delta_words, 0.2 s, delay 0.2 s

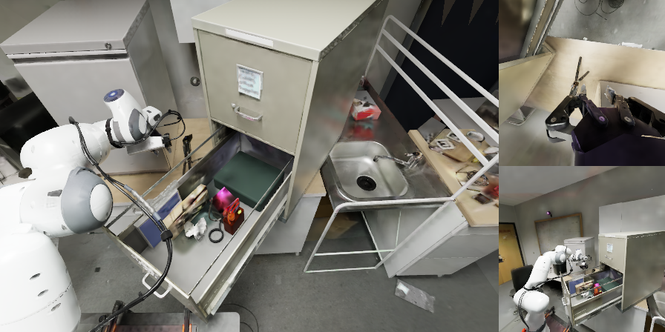R -382 760 760, 14 96 24, -97 18 -14, 53. Camera 1006, 0 75 66, 100 0 0

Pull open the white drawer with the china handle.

R left 47 down 7 near 65 tipnear 8 ccw 11 tipright 9 close 1
